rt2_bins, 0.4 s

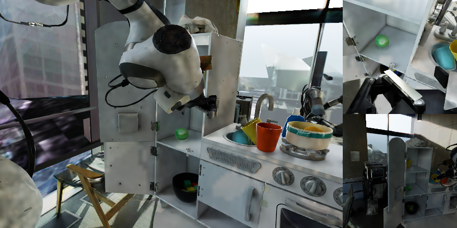R 538 -112 563, 80 15 -58, 22 -97 6, 81. Camera -79 -350 712, 86 46 -23, 48 -88 4

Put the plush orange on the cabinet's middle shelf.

0 134 58 163 124 166 104 21
